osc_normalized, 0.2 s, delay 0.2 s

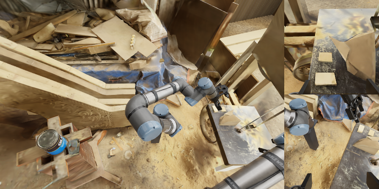R 429 -59 1005, -24 52 -82, 90 43 1, 87. L 423 305 784, 62 -1 -79, 0 -100 2, 87. Camera -155 -246 1698, 1 58 -82, 100 -2 0

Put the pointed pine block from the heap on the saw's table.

[0.000, 0.000, 0.000, 0.000, 0.000, 0.000, -1.00, -0.116, 0.202, 0.163, 0.000, 0.000, 0.000, -1.00]
